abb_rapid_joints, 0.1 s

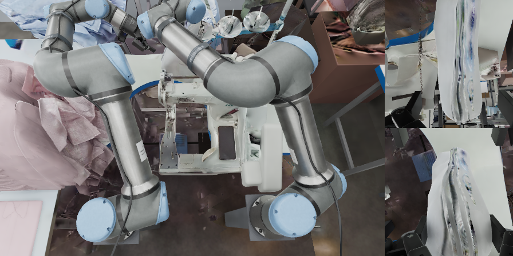R joints -55 -138 -54 -79 90 -40, 733 61 203, -1 0 -100, 96 -28 -1, 68. L joints -75 -145 -51 -113 44 -41, 749 147 195, -22 -81 -54, 96 -28 3, 87. Camera -14 11 997, 39 -1 -92, -2 -100 0
T_ROB_R: MoveAbsJ [-55.4,-137.9,-53.6,-78.9,90.4,-40.4], vmax, fine, tool0;
T_ROB_R: g_MoveTo 68.2;
T_ROB_L: MoveAbsJ [-74.6,-144.6,-51.4,-112.5,43.8,-41.3], vmax, fine, tool0;
T_ROB_L: g_MoveTo 87.4;

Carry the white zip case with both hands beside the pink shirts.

T_ROB_R: g_MoveTo 28.3;
T_ROB_L: MoveAbsJ [-75.1,-146.2,-50.2,-113.1,43.6,-42.7], vmax, fine, tool0;
